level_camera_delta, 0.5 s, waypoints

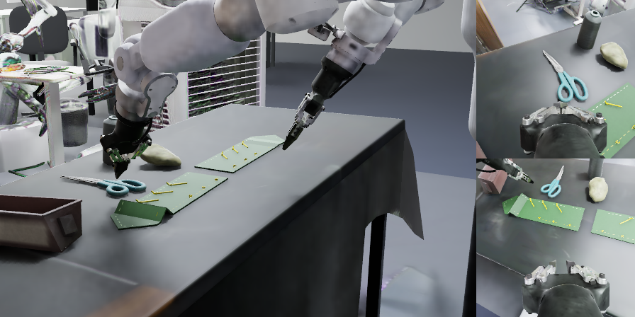R 98 336 1234, -53 85 -3, 9 9 99, 21. L -234 378 1158, -30 81 50, 82 -4 57, 0. Camera 433, 0 28 96, 100 0 0

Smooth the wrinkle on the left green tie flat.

R500500500500500500501 L561497420484523497500
